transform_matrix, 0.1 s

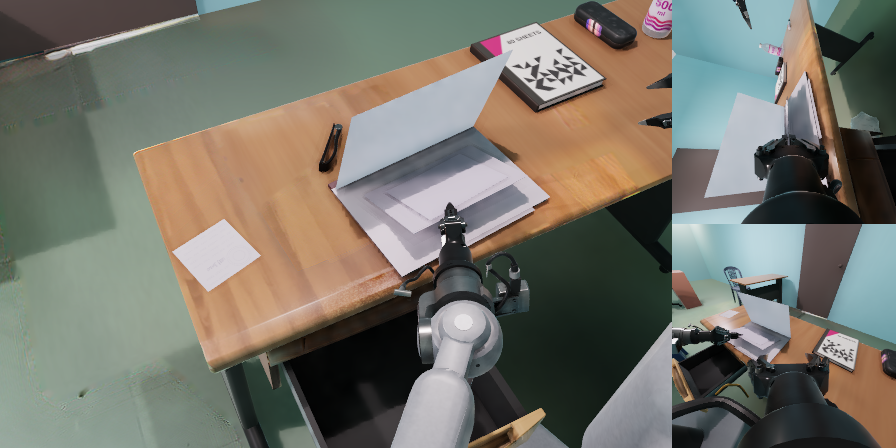R 303 -456 195, 76 29 -58, 37 -93 3, 88. L 445 -175 54, 63 -73 -26, -31 7 -95, 4. Camera 104 418 846, 44 -43 -79, -69 -72 0
right matrix: 0.530 0.370 0.763 0.303 0.236 -0.929 0.286 -0.456 0.814 0.029 -0.580 0.195; gripper: 0.088
left matrix: -0.710 -0.311 0.632 0.445 -0.680 0.067 -0.730 -0.175 0.184 -0.948 -0.259 0.054; gripper: 0.004

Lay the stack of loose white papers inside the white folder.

left matrix: -0.712 -0.310 0.630 0.444 -0.678 0.071 -0.731 -0.176 0.182 -0.948 -0.261 0.056; gripper: 0.000
